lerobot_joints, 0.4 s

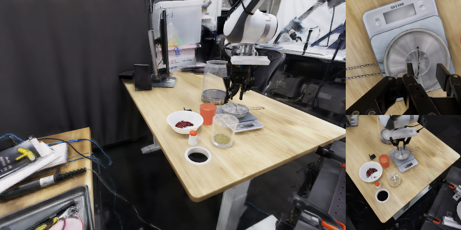R joints -4 29 -14 -114 19 132 15, 546 -157 110, -12 15 -98, 72 69 2, 38. Camera 204 528 418, 66 -58 -49, -67 -75 -2
{"j1.pos": -4.0, "j2.pos": 28.9, "j3.pos": -14.3, "j4.pos": -113.7, "j5.pos": 18.8, "j6.pos": 131.7, "j7.pos": 14.7, "grip.pos": 43}

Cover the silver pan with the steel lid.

{"j1.pos": -2.7, "j2.pos": 21.2, "j3.pos": -16.3, "j4.pos": -113.2, "j5.pos": 13.9, "j6.pos": 124.1, "j7.pos": 18.3, "grip.pos": 100}
